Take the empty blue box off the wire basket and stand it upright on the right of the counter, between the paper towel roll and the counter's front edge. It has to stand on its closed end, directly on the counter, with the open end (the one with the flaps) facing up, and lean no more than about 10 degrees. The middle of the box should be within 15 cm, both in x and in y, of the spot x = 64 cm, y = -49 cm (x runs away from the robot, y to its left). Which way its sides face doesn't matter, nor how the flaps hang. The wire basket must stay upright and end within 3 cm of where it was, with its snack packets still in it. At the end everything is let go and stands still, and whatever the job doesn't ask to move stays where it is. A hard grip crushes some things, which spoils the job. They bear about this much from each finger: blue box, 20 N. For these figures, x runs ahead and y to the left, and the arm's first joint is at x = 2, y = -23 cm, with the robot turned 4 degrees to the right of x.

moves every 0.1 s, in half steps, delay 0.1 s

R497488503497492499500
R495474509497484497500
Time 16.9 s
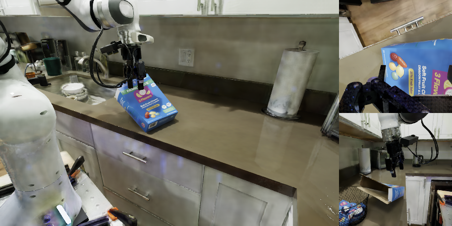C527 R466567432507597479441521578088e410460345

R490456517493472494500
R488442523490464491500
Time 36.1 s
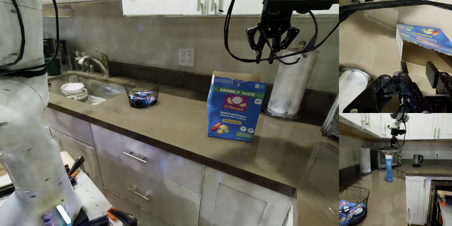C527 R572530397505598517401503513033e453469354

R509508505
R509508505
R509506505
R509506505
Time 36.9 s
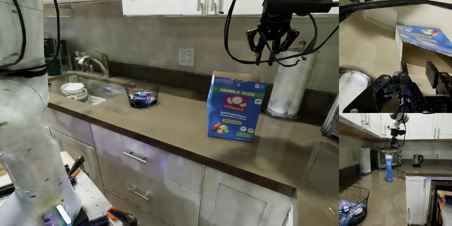C527 R573531397504599516401502515033e454469354

R506496504
hold
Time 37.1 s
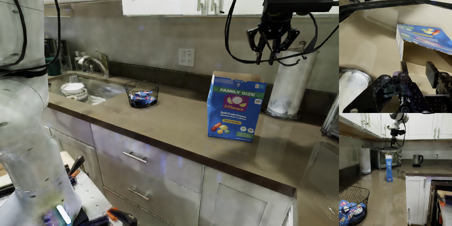C527 R573531398505599516401502515033e454469354

hold
hold
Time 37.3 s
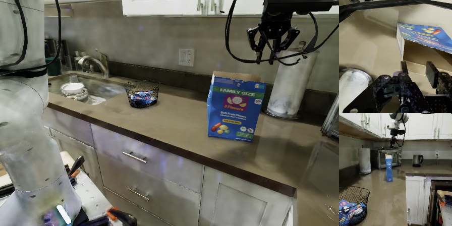C527 R573531398505599516401502515033e455470354

hold
hold
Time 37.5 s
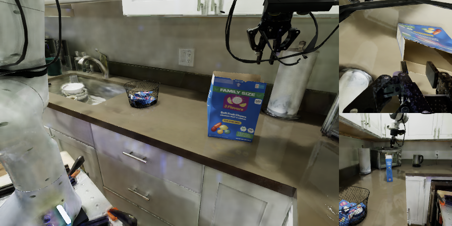C527 R573531398505599516401502515033e455470354

hold
hold
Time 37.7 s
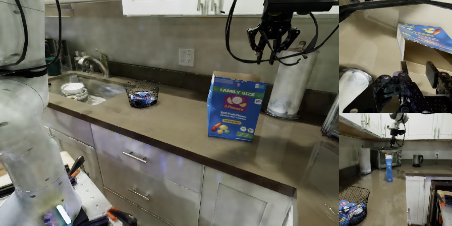C527 R574531398505599516401502515033e455470354

hold
hold
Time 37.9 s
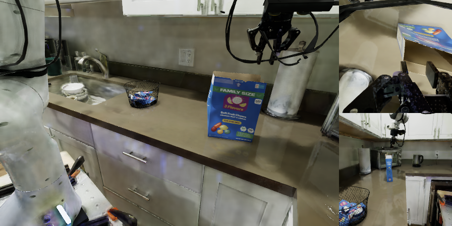C527 R574531398505599516401502515033e455470354

hold
hold
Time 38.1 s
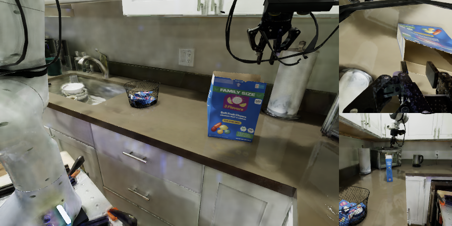C527 R574531398505599516401502515033e455470354

hold
hold
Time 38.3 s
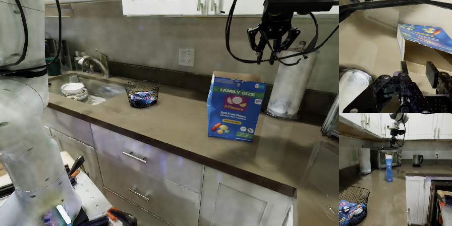C527 R574531398505599516401502515033e455470354

hold
hold
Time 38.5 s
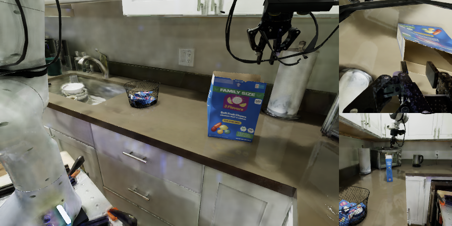C527 R574531398505599516401502515033e455470354

done
